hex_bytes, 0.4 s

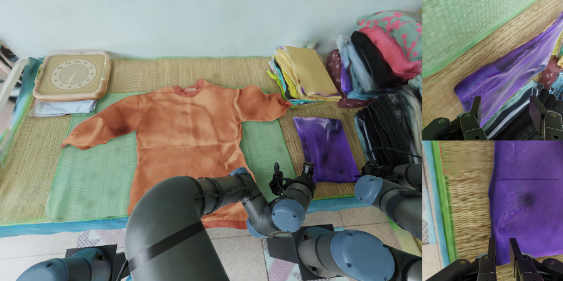R 620 731 212, -1 97 24, -4 -24 97, 17. L 407 699 226, 61 54 58, -6 -69 72, 54. Camera 781, 3 89 45, 100 -4 0

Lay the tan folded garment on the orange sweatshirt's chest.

7EC9016648008028089AC7F7B3E6B78027F88043C2
